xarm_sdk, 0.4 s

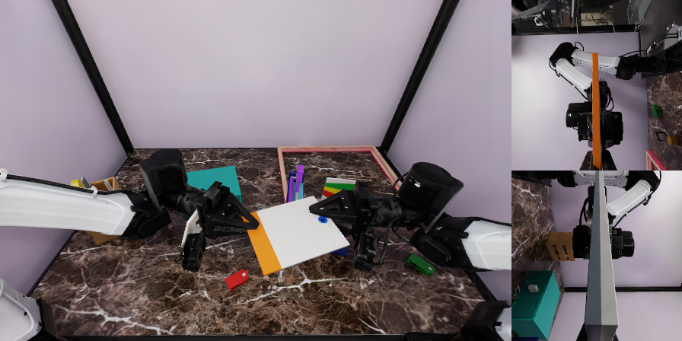R 181 -111 248, 1 100 1, 1 -1 100, 5. L 148 12 249, -43 -90 0, 0 0 -100, 5. Camera -89 1 581, 76 1 -65, 0 -100 -1
right.set_servo_cartesian([181.4, -110.9, 247.8, 89.4, -0.4, 179.4])
right.set_gripper_position(46)
left.set_servo_cartesian([147.9, 11.8, 249.1, -90.1, -0.1, 154.5])
left.set_gripper_position(43)

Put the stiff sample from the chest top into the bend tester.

right.set_servo_cartesian([181.4, -110.9, 247.8, 89.4, -0.5, 179.3])
right.set_gripper_position(0)
left.set_servo_cartesian([147.9, 11.8, 249.2, -90.1, 0.0, 154.5])
left.set_gripper_position(421)
